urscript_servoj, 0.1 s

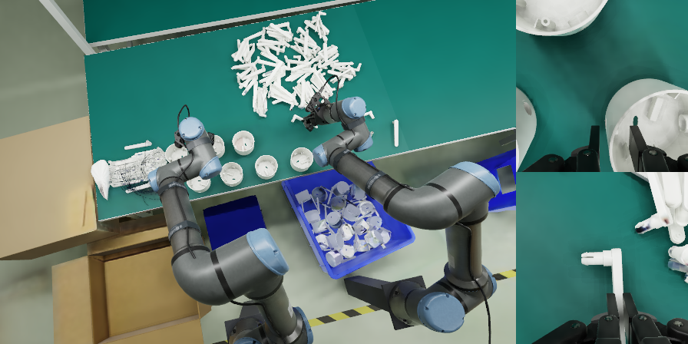R joints -71 -137 -83 -24 104 -26, 796 -105 34, 34 36 -87, 73 -68 0, 7. L joints -76 -127 -83 -57 87 -45, 721 327 61, 7 -3 -100, 85 -53 7, 25. Camera 287 215 1231, 26 -6 -96, -21 -98 0
servoj([-1.2323, -2.3829, -1.4454, -0.4114, 1.8086, -0.4468]) # right
rq_move(235) # right
servoj([-1.3321, -2.2096, -1.4565, -0.9904, 1.5259, -0.7926]) # left
rq_move(182) # left

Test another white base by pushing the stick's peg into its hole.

rq_move(255) # right
servoj([-1.3319, -2.2198, -1.4632, -0.9799, 1.5259, -0.7913]) # left
rq_move(192) # left
